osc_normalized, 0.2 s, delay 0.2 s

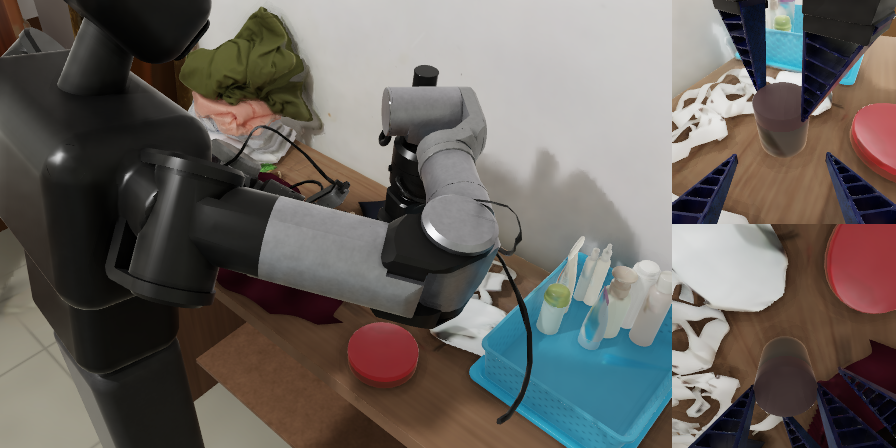R 362 -220 93, -1 1 -100, -98 22 1, 53. L 340 -177 62, 47 -81 -35, -87 -50 0, 80. Camera -229 -708 790, 52 57 -64, 74 -67 0

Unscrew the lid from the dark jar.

[0.004, -0.003, -0.018, 0.000, 0.000, 0.000, 0.76, 0.017, -0.026, -0.016, 0.000, 0.000, 0.000, -0.55]
